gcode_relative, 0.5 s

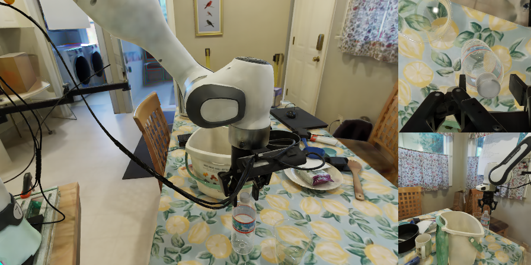R 564 -156 185, 0 -1 -100, -100 8 0, 54. Camera 296 -517 598, 35 83 -44, 91 -41 -5

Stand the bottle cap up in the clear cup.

G91 G1 X0.2 Y0.5 Z0.5 A0.0 B0.0 C0.0 S54.4
